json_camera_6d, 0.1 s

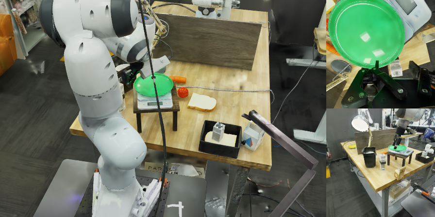R -121 -119 1355, -16 57 80, -72 49 -50, 76. Camera 1017, 0 -75 -66
{"arm": {"position": [-0.121, -0.119, 1.355], "rotation": [0.677, 0.657, -0.331, -0.717, 0.490, -0.496], "gripper": 0.076}}

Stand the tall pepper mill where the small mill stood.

{"arm": {"position": [-0.159, -0.131, 1.378], "rotation": [0.756, 0.599, -0.264, -0.622, 0.530, -0.577], "gripper": 0.076}}
